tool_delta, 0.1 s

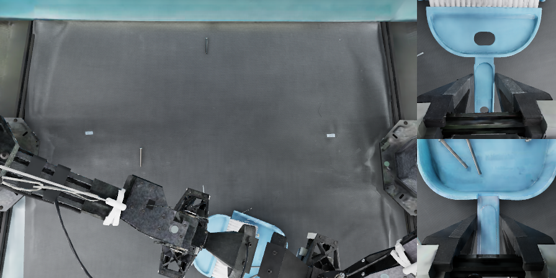R 163 783 -42, -20 98 7, 33 0 94, 23. L -53 748 30, -4 100 2, -31 1 -95, 24. Camera 815, -1 96 28, 100 1 0

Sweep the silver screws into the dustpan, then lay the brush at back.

R501500499500500501477 L476500482500508500476
